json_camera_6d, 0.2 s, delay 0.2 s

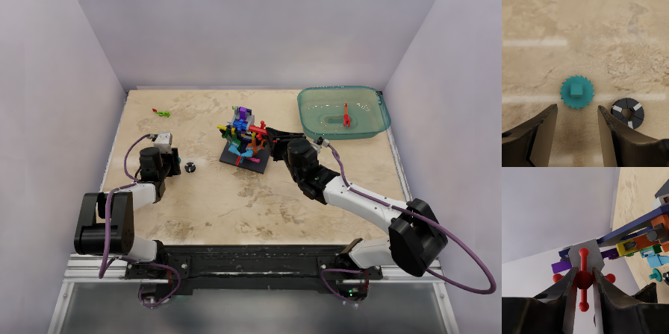R 60 -107 874, -23 -69 68, -9 72 69, 18. L -295 -21 1042, 1 -50 87, 100 1 -1, 45. Camera 954, 0 -48 -87
{"right": {"position": [0.060, -0.107, 0.874], "rotation": [0.969, -0.095, 0.228, -0.093, 0.716, 0.692], "gripper": 0.018}, "left": {"position": [-0.295, -0.021, 1.042], "rotation": [0.010, -0.869, -0.496, 1.000, 0.015, -0.006], "gripper": 0.045}}

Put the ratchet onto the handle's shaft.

{"right": {"position": [0.060, -0.107, 0.874], "rotation": [0.969, -0.095, 0.229, -0.093, 0.715, 0.692], "gripper": 0.000}, "left": {"position": [-0.296, -0.027, 1.057], "rotation": [0.006, -0.857, -0.515, 1.000, 0.007, -0.001], "gripper": 0.038}}
